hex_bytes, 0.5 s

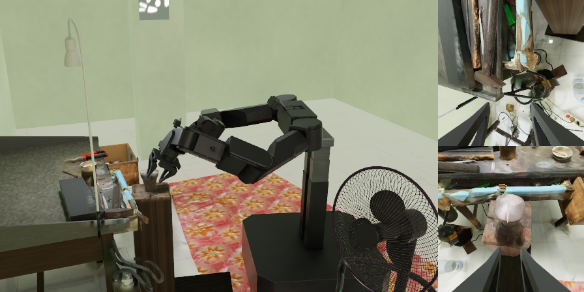R -181 697 1835, -73 64 -23, -31 0 95, 24. L -228 674 1522, -54 84 2, 80 50 32, 49. Base. Camera 798, 0 34 94, 100 0 0

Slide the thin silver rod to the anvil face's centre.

800800800800800800C34800800800800800800821932852800
